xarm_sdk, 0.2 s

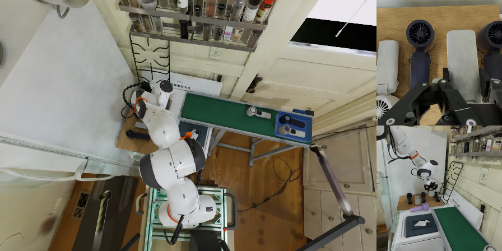R 595 296 145, 11 47 -87, 98 -22 1, 39. Camera 132 -7 1152, 31 3 -95, 6 -100 -1
arm.set_servo_cartesian([595.3, 295.9, 145.3, 179.6, -29.0, 77.6])
arm.set_gripper_position(386)

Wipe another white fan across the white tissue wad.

arm.set_servo_cartesian([543.8, 256.3, 150.0, 180.4, -30.8, 80.7])
arm.set_gripper_position(1)
